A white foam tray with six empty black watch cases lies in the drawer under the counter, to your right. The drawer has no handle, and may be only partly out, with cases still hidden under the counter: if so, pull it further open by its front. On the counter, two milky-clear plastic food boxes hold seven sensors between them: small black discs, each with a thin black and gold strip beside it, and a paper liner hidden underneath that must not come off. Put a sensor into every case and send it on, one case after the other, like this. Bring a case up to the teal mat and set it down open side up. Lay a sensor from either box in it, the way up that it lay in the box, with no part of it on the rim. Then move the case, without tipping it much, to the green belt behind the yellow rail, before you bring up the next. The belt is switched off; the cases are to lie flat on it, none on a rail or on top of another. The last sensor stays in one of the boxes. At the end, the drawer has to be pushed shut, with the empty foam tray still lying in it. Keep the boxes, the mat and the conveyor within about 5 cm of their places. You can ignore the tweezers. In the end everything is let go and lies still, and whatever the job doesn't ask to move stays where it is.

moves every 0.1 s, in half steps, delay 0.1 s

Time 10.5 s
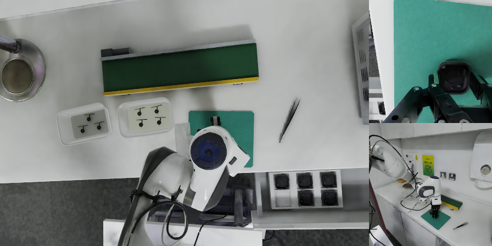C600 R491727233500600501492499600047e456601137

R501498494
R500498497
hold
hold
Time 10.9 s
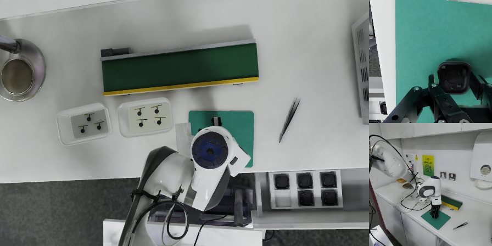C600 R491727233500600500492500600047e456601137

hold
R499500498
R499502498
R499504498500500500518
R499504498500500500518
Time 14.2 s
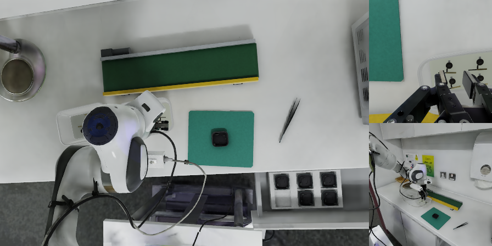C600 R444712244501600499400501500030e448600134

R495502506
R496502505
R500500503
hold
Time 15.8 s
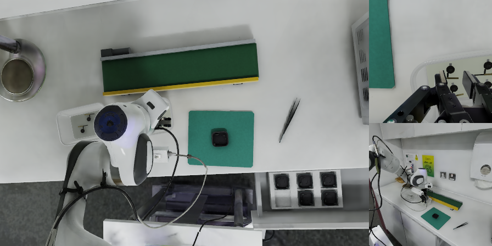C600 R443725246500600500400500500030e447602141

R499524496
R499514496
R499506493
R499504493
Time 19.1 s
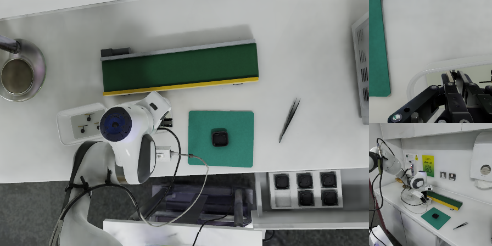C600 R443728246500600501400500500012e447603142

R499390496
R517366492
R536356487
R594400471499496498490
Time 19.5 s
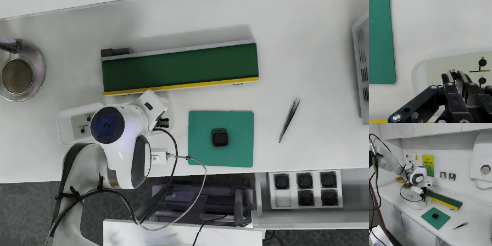C600 R443713245499600501400499499012e448600136

R644446457498494497490
R682494445498492497490
R696524437495492496490
R679546440496492495490
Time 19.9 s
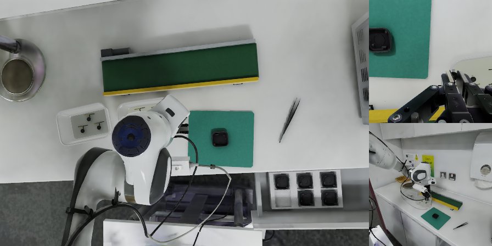C600 R465709239498600500400498496012e452599129

R659556450499492496490
R621564464501492494490
R594570478501494494490
R558560493499496496490
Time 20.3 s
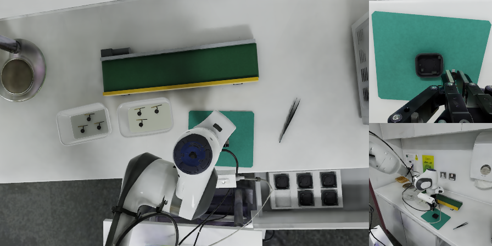C600 R486718231499600500400499493012e455599130

R535550503
R520530510
R515514513
R513502513
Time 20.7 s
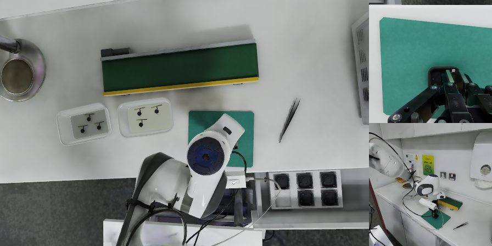C600 R488724230499600499400499492012e456600133

R513496513
R513496513
R511496511
R511496511
R510496510
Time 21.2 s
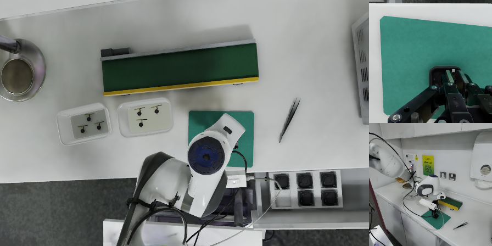C600 R489724230500600500400500492012e456600134

R507498509
R502500506
hold
hold
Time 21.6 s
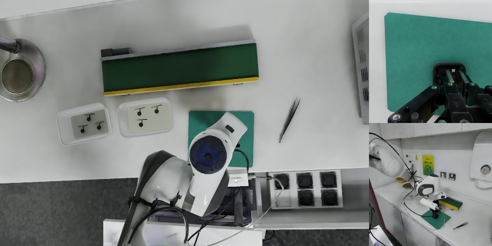C600 R490724232500600500400500492012e456600134

hold
hold
R496498498
R496498498
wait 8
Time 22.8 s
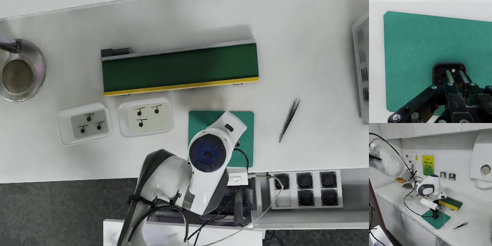C600 R490724232500600499400500492012e456600135

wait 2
R501500502500480500490
R504500505500462500490
R504502505500464500490
R504504505500476500490
R502506503500488500490
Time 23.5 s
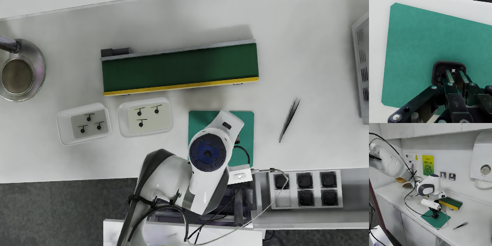C600 R490724232500600500402500478012e456600135

R504508502500494500490
R504514502
R504520502
R504520502
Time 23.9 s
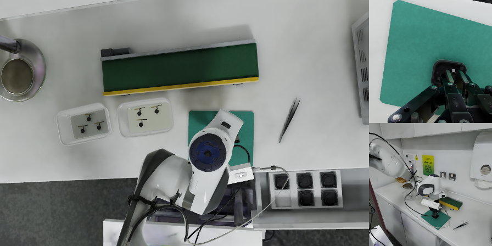C600 R490724232500600499403500476012e456600135

R504518502
R504514505
R504512505
R504510505
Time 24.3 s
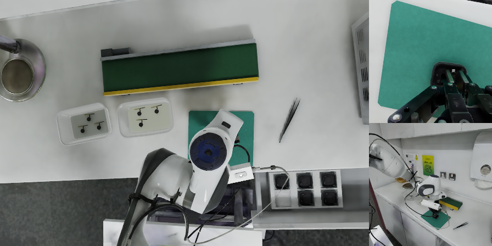C600 R490725231500600499403499476012e456600136

R505510506
R505510506503498500514
R505508506503498500506
R505504506502500499506
R505502504
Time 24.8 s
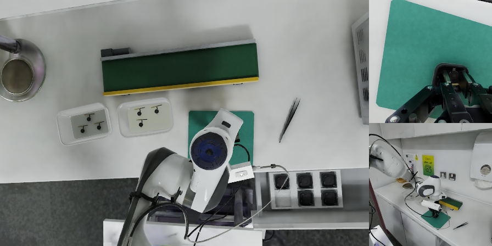C600 R490726232500600499403499475018e456601136

R504488502502502499500
R503474500502506499500
R504470502502520499500
R504468499500534500500
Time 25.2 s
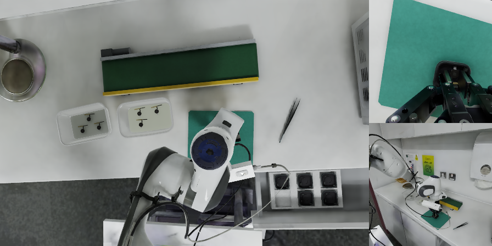C600 R491725233500600500403500477018e456601136

R502472496500536500500
R501476492498532501500
R496480488497522500540
R495482486496514501540
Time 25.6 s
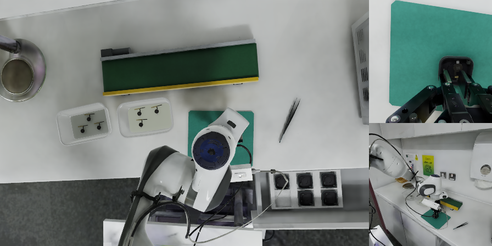C600 R492724234500600501400501490020e456601136

R495482486496510501540
R493482485496508501536
R493482485496506501526
R495484486497504500517
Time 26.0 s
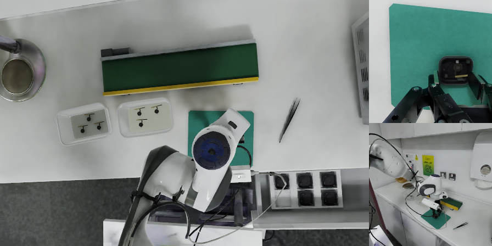C600 R492723234500600501400500493056e456601136

R497486490497502500509
R498492491
R501498494
R500504497
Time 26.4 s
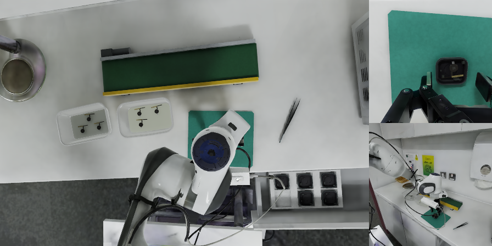C600 R491721233499600500400499495065e456600134

R500506500
R500506500
R498506501
R498506501
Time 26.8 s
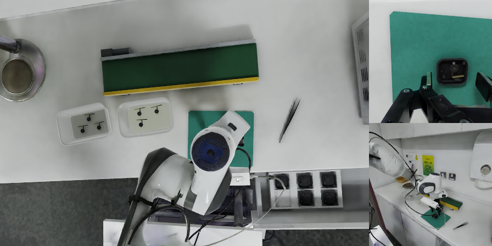C600 R491722232500600499400500494065e456600134

R498506501
R498504501
R498504501
R500502503
hold
R501502504
R502502503
R502502503
hold
R501500504
R501500504
R501500504
R501500504
R501514504
R500528503
R500536503
R497538500
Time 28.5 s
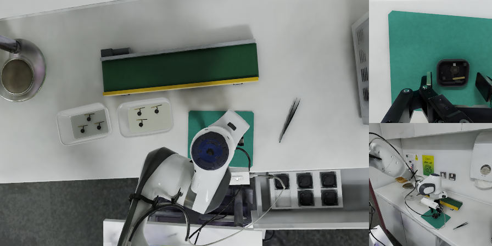C600 R492724233501600499400501494065e456601136

R496526498
R493514498
R493506498
R493500498
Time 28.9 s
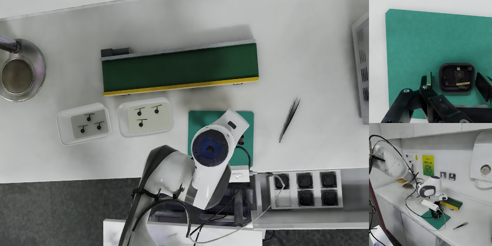C600 R492727233501600499400501494065e456601138

R493500498
R493500498
R493500498
R493500498
R495500496
R496498498
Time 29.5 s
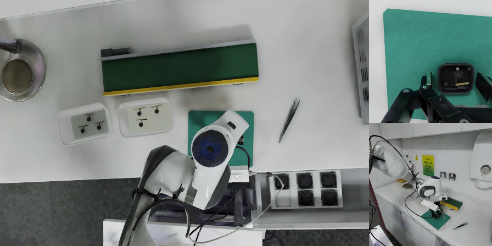C600 R491728233501600499400501495065e456601138

R499496498
R499496498
R499496498
R500496497
R500496497
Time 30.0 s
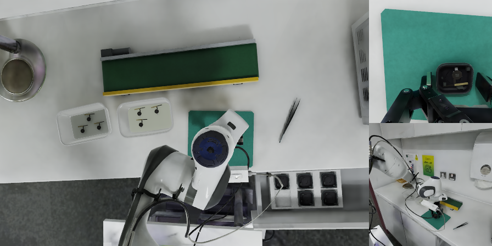C600 R491728233500600499400500495065e456601138

hold
hold
hold
hold
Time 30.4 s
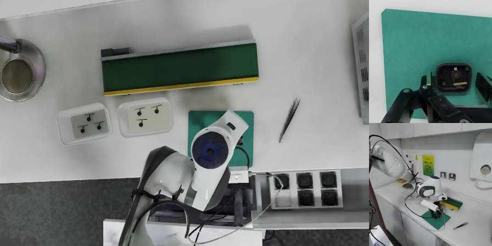C600 R491727233500600500400500494065e456601137

hold
hold
R503500500500500500460
R503500500500500500460
R501500502500500500460
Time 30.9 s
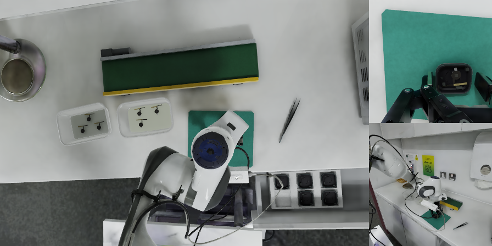C600 R491727233500600500400500494053e456601137

R500500500500500500460
R500500500500500500460
R500500500500500500460
R500500500500500500460
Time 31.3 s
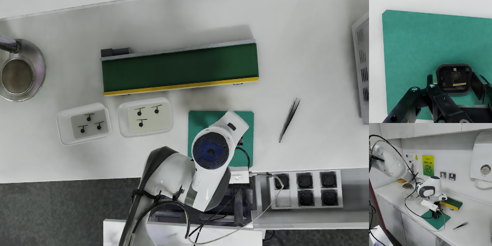C600 R491727233500600500400500494050e456601137

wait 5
R500500500
hold
R500502500
R498480501
R498460501
R485422509
R469392516
R429394542
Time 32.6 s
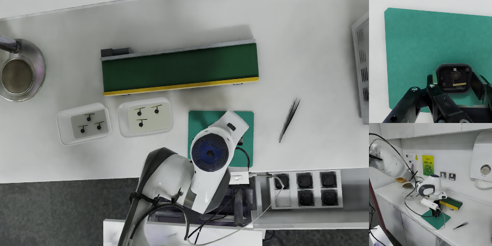C600 R490721234499600501400499493050e455600134

R395408564
R364446582495502496490
R348476595494502495490
R346496601492502496490
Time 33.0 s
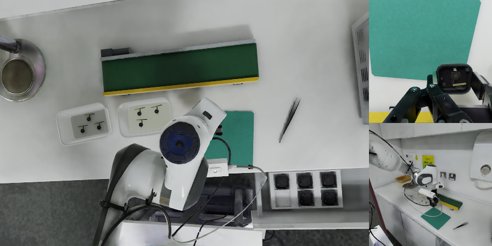C600 R471708244498600504400498491050e452600133

R348508610491504495490
R350512616491506495490
R351514621492506496490
R349514622492506496490
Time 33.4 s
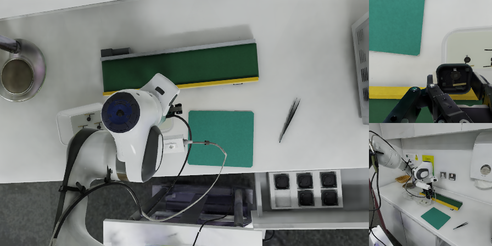C600 R447707258498600504401499490050e448603142

R347512623492506496490
R354516618492506496490
R361522615492506496490
R394544595492506496490
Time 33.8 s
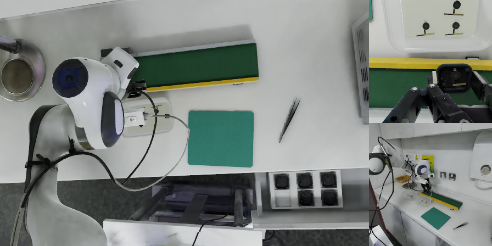C600 R424707272498600503401498489050e442610155

R420562577491506495490
R458568553492508493490
R478562534494508495490
R492544522494508495490
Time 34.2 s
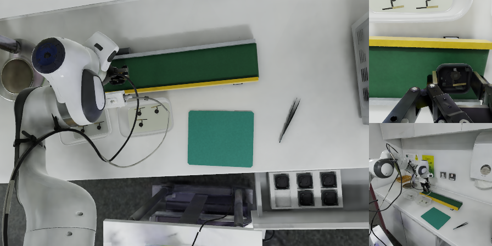C600 R414714280498600501401498489050e438618164

R497526515496506495490
R497516512498506497490
R496514511498506497490
R497514510498506497490
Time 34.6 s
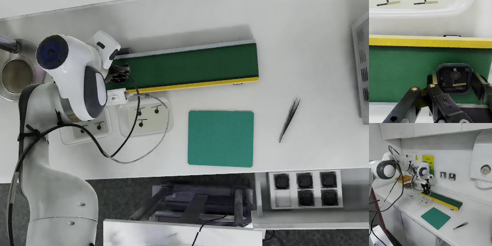C600 R414716281498600501401498489050e437620167

R497514510498506497490
R497514510498506497490
R497514510498506497490
R497514510498506497490
R497514510498506497490
R498510507498504497490
R498504501
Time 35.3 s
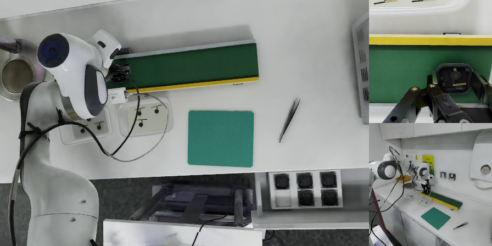C600 R414718282498600501400498492050e437621168

R499500498
hold
R503498498
R506498498
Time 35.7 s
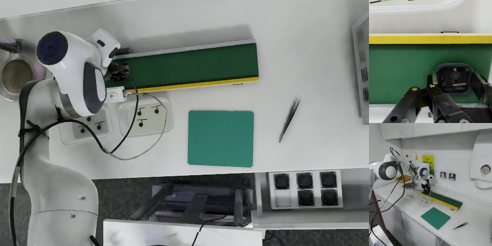C600 R413718282499600500400499492050e436622168

R507498499
R506498498
R504498499
hold
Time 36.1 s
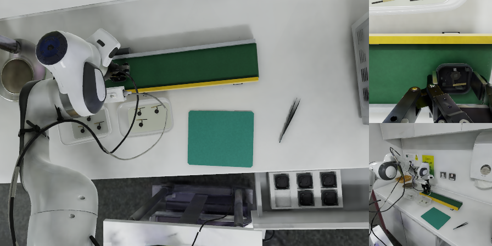C600 R414718282500600500400500492050e436622168

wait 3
R500502497
R500504497
R500504497500500500514
R500506497500500500512
R500504497500500500513
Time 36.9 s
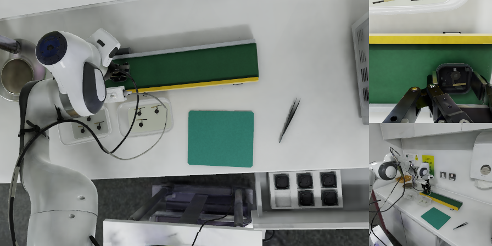C600 R414718282500600500400500492056e436622168

R500504497500500500507
R502482496
R504462495
R534436472500500500506
